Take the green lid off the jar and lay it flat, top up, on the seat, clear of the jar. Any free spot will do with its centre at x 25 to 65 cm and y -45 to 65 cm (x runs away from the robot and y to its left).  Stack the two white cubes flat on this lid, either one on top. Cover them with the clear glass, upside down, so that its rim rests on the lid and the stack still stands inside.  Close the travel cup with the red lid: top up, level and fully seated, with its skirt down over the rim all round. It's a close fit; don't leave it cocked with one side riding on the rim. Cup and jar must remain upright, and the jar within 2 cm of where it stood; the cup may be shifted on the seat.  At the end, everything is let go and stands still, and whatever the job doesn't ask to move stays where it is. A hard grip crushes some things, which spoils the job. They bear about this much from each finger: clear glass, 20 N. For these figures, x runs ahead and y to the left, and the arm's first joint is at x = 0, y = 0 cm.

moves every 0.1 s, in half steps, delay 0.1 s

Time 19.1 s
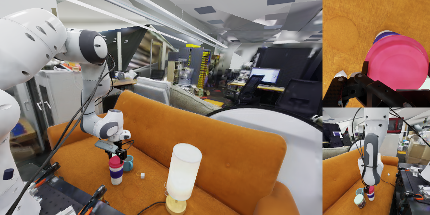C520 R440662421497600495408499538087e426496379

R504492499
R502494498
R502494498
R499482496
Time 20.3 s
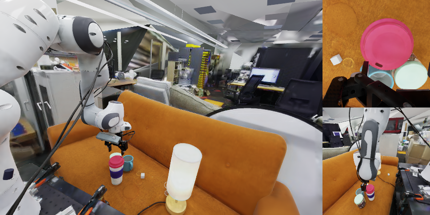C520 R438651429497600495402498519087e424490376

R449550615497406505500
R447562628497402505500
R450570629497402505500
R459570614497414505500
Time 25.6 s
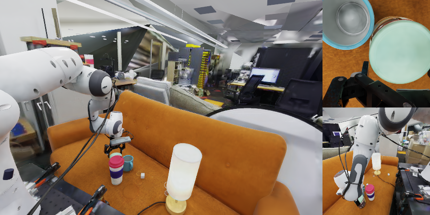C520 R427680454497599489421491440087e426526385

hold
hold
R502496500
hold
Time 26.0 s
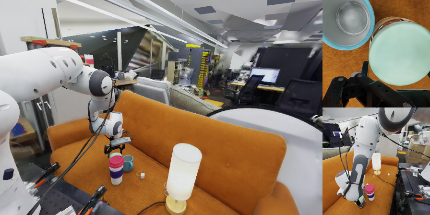C520 R427681454497599489421491439087e426526385

hold
hold
R500498500498502500484
R500500498498502500484
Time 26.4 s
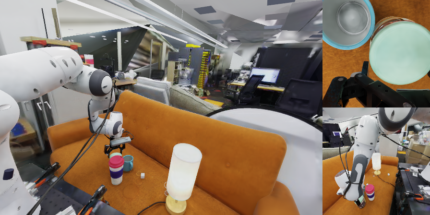C520 R427680454497599489421491439086e426526385

R500500498498502500488
R500502498498502500491
R500502498498502500491
R500502498498500500491
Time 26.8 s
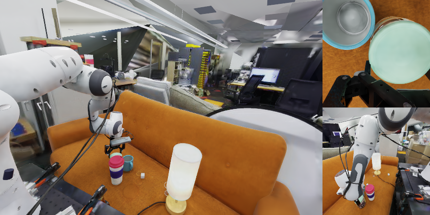C520 R427680454497599489421491439081e426526385

hold
hold
hold
hold
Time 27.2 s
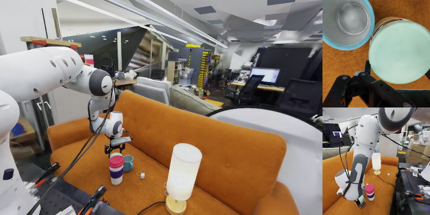C520 R427680454497599489421491440081e426526385

hold
hold
hold
hold
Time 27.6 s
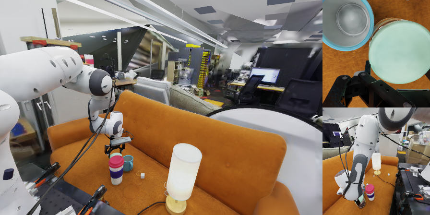C520 R427680453497599488421490440081e426526385

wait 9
R501488504
R501474504
R514442502502502500490
R528414500502504500490
R563386486502510498490
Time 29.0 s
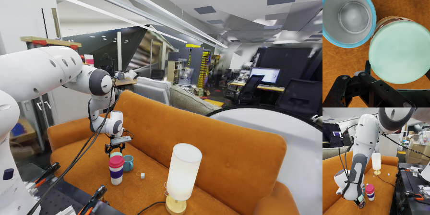C520 R428678455497599489421491440081e427524385

R594370469500516498490
R624368438500522498490
R638372415500526498490
R637396381500530498490
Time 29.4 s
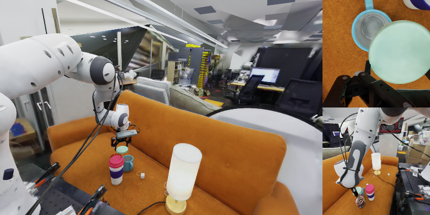C520 R442664455498600492416494446081e432513382

R630418360502534498490
R611454343504534497490
R595480335506534497490
R571522337508532497490
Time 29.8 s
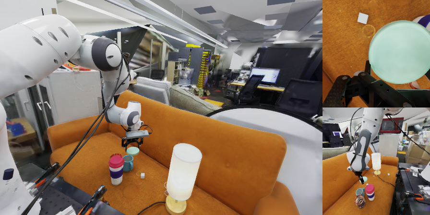C520 R464655439498600492408495461081e441501375

R554552344508532497490
R530588360508528497490
R513616376508524497490
R500640395508520499490
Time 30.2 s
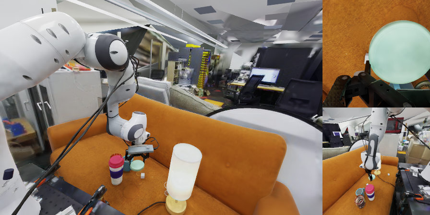C520 R475664416499600493403497475081e449502371

R493654408506520499490
R492644426506518499490
R499630443508516497490
R504598471508512497490
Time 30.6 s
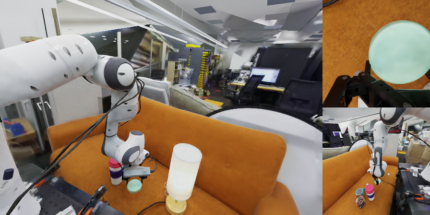C520 R474689398499600494402498483081e455519372

R504572489508510497490
R505550505506508497490
R506540511506508499490
R504532512506506499490
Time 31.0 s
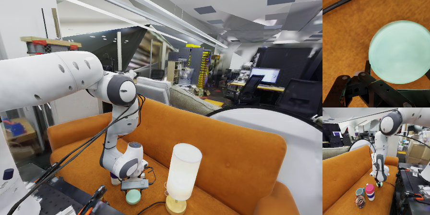C520 R474698395499600494401498484081e456530372

R504532510506506499490
R501522508506506499490
R501512506506506499490
R501504506504506499490
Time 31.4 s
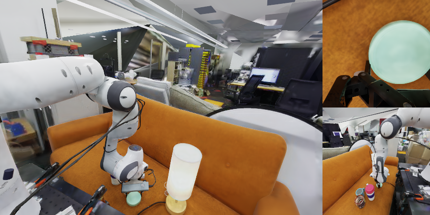C520 R474702396500600495401499484081e456534371

R499504506504506499490
R499504506504506499490
R499504506504506499490
R501504506504506499490
R501504506504506499490
R499504506504506499490
R499504506504506499490
R499504506504506499490
R499504506504506499490
R499504506504506499490
R499506506504506499514
R499504506504504499507
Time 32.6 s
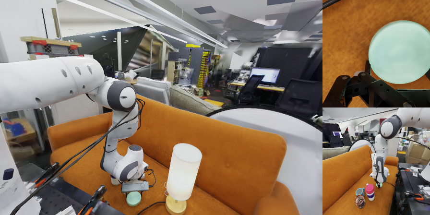C520 R474702396500600495401499485081e456534371

R499504506504504499507
R499504504504504499500
hold
R496500503
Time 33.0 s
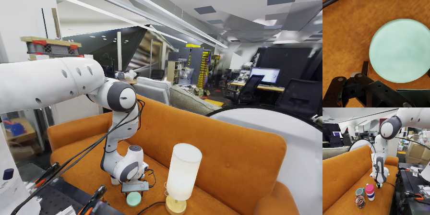C520 R475703396500600495401499486088e456534371

R496500503
hold
R496500503
R496500503
R497486507
R497472509
R499446522
R499418535
R507404568501506504500
R508400592497508505500
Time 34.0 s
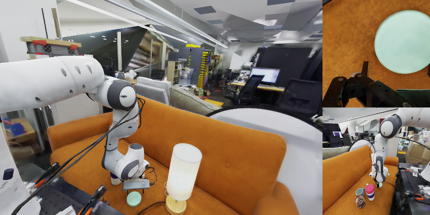C520 R477698402501600498401501487088e455531372

R515400619493510507500
R524406640493512507500
R523422634493512507462
R521438618493510505462
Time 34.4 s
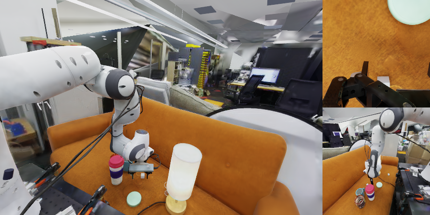C520 R481685421499600496400498492084e453524374

R513478581495508505466
R506512552495506505475
R500540524497504505484
R497554509498504502493
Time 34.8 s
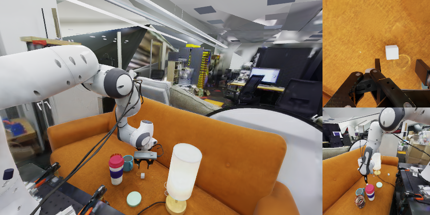C520 R484682432497600494400497495053e451525375

R496544503
R496526503
R499508506
R499496508
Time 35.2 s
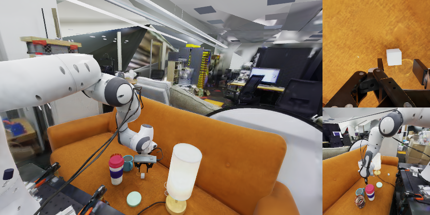C520 R483689432497600494400497495050e451532375

R499492506
R496492503
R494494499
R493496495
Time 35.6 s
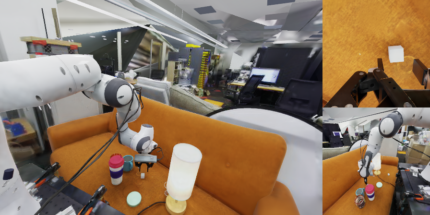C520 R484689433497600494400497496050e451532375

R495496495
R497496496
R499496496
R499496496
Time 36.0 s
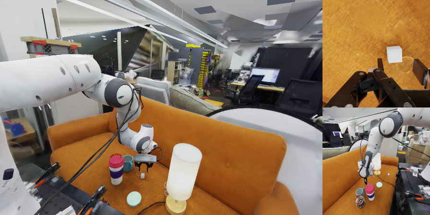C520 R483689433497600494400496496050e451532375

R500496498
R500496498
R500496498
R499496496
R497498496
R497498496
hold
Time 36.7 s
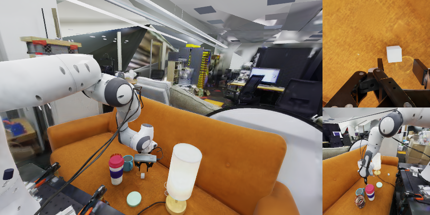C520 R483688433496600494400496496050e451532375

hold
hold
hold
hold
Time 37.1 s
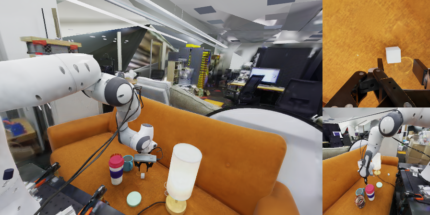C520 R483688432496600493400496496050e451531375

R502508500502496500500
R500516500502492500500
R500534498506486499500
R500550498508478499500
R502560500508478499500
R505564503508482499500
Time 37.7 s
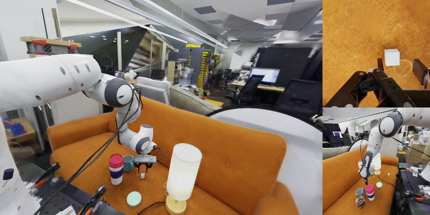C520 R482690431496600494400496492050e451532375

R509560509508488497500
R513554516508490497500
R513542518508492497500
R513532518506494497500
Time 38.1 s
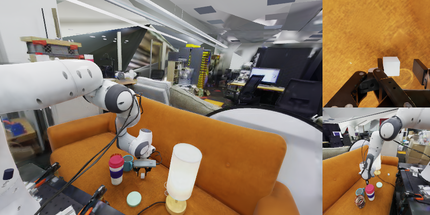C520 R481696430496600494401495488050e452537374

R513524518506494497500
R513520516506494497500
R510518515506494497500
R510518513506494497500
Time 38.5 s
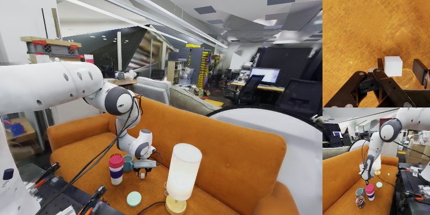C520 R482697430496600495401496488050e451539374

R508518511504494499460
R505514507504496499460
R505510505502498500460
R503502504502500500463
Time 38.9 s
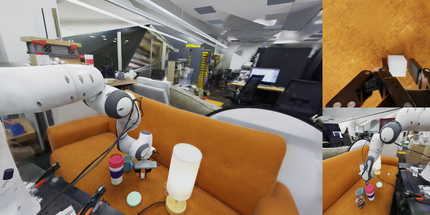C520 R483699432497600496401497485033e452542373

R500498502500500500471
R498498500500500500475
R498498498500500500475
R497498496498500500475
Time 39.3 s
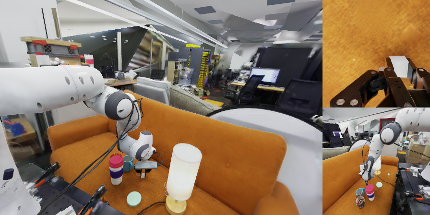C520 R483700432497600497401497485025e452543373

R497498496
R499498496
R499498496
R497498496
R499498496
R499498496
R497498496
R497498496
R497498496
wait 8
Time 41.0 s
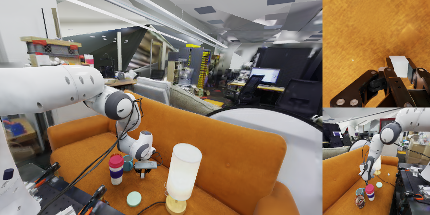C520 R482700432497600496401496485025e452542373

hold
R504484499
R504470499
R502446489
R501426480
R491428445
R484436413502502498490
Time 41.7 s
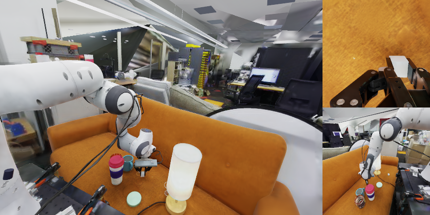C520 R483693430497600495401496484025e453535374

R473446369501502496490
R464452338
R462454334
R461454346502500498490
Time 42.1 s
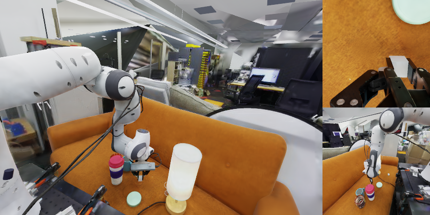C520 R480689413499600494401498485025e454524373

R470472387
R478492425
R487512468
R497530494506498499490
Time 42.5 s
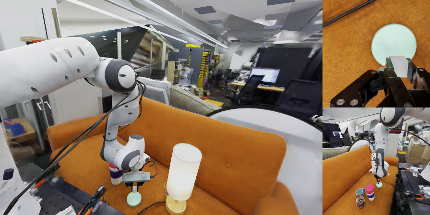C520 R475686393499600492401498486025e456518371

R504526512508498499490
R509524517508498499490
R511520520508498497490
R514516524508498497490
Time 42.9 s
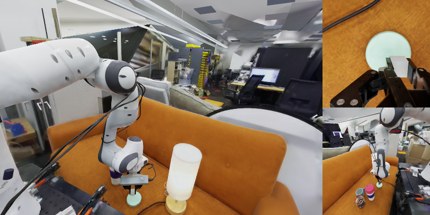C520 R473688391499600491401497486025e456519371

R514516524508498497490
R514516524508498497490
R511516518506498499490
R506512511
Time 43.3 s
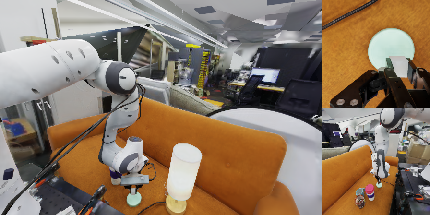C520 R474688392500600493401499485025e456520371

R503508506
R501502504
hold
R496496503
